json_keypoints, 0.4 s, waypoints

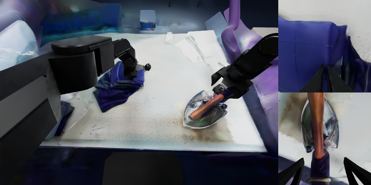R 485 -317 191, 1 0 -100, 84 55 1, 74. L 651 71 57, 1 0 -100, -100 -2 -1, 8. Base. Camera 218 25 636, 50 0 -87, 0 -100 0
{"right": {"points": [484.1, -317.9, 310.6, 446.0, -343.1, 190.1, 524.7, -291.8, 191.2]}, "left": {"points": [649.5, 71.1, 177.3, 637.1, 70.3, 57.1, 665.5, 70.8, 57.6]}, "base": [0.0, 0.0, 0.000]}

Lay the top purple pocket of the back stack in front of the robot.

{"right": {"points": [484.3, -317.9, 310.4, 445.6, -343.3, 189.9, 525.2, -291.4, 190.9]}, "left": {"points": [645.7, 77.9, 184.9, 635.0, 78.9, 65.0, 654.9, 79.5, 64.8]}, "base": [0.0, 0.0, 0.001]}
